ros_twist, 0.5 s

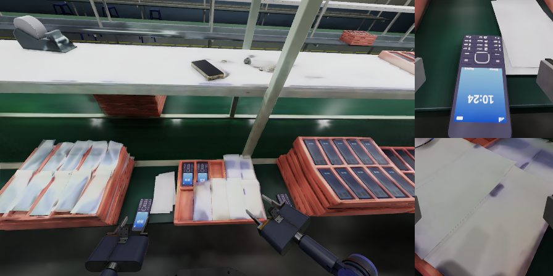R 413 -217 103, 76 45 -46, 55 -82 12, 90. L 386 273 64, 87 -5 -50, -5 -100 1, 80. Camera 203 37 754, 67 -8 -74, -6 -100 5

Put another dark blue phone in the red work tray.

right_twist: {linear: {x: -0.056, y: -0.234, z: -0.031}, angular: {x: 0.24, y: -0.04, z: -0.82}}
right_gripper: {position: 0.090}
left_twist: {linear: {x: 0.000, y: 0.000, z: 0.000}, angular: {x: 0.00, y: 0.00, z: 0.00}}
left_gripper: {position: 0.080}
